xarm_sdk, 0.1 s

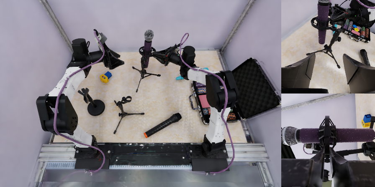R 494 -39 242, 51 86 1, -19 12 -97, 10. L 428 152 284, 40 -90 -16, -87 -43 24, 70. Camera -109 18 862, 49 3 -87, 0 -100 -4
right.set_servo_cartesian([493.8, -38.9, 242.4, -89.4, 13.0, -30.8])
right.set_gripper_position(90)
left.set_servo_cartesian([427.9, 152.3, 284.3, 122.5, -73.2, -7.3])
left.set_gripper_position(666)

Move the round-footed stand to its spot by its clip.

right.set_servo_cartesian([522.7, -68.8, 266.3, -86.2, 10.8, -37.7])
right.set_gripper_position(0)
left.set_servo_cartesian([407.3, 176.6, 269.3, 129.8, -66.3, -5.0])
left.set_gripper_position(659)
